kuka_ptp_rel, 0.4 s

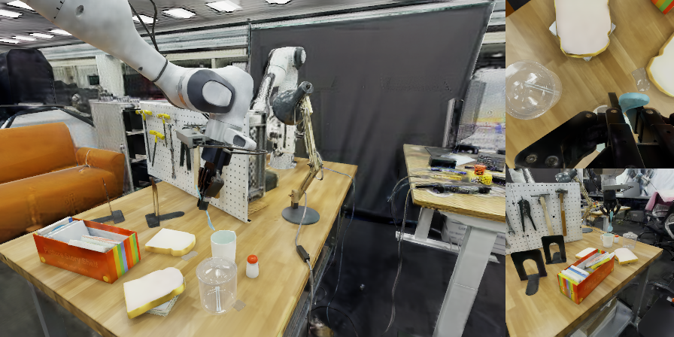R joints 16 37 -30 -92 24 105 11, 597 -62 199, -30 17 -94, 56 83 -3, 13. Camera 141 -463 486, 83 46 -30, 49 -87 1

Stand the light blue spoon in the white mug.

PTP_REL {A1 -2.62, A2 3.52, A3 0.29, A4 5.93, A5 0.59, A6 -4.18, A7 0.44}
GRIP(0.0)
